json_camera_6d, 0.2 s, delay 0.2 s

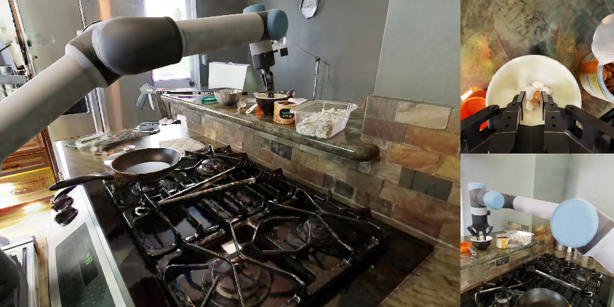R 148 -207 994, 23 91 34, 0 35 -94, 20. Camera 392, -1 -94 -35
{"arm": {"position": [0.148, -0.207, 0.994], "rotation": [0.972, -0.219, -0.080, 0.001, 0.346, -0.938], "gripper": 0.020}}

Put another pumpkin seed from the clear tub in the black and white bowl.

{"arm": {"position": [0.141, -0.249, 0.965], "rotation": [0.973, -0.207, -0.100, -0.023, 0.346, -0.938], "gripper": 0.020}}
